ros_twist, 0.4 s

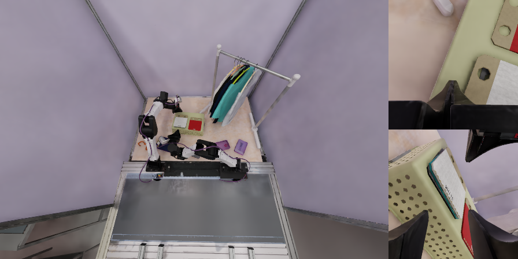R 264 166 110, 98 19 -2, 10 -44 89, 50. L 478 134 132, 19 -85 -50, -97 -23 2, 0. Camera -164 -15 962, 47 3 -88, 1 -100 -3

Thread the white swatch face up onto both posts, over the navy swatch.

right_twist: {linear: {x: -0.001, y: 0.000, z: 0.001}, angular: {x: -0.01, y: -0.01, z: 0.01}}
right_gripper: {position: 0.050}
left_twist: {linear: {x: 0.001, y: -0.001, z: 0.002}, angular: {x: -0.01, y: 0.00, z: 0.00}}
left_gripper: {position: 0.000}
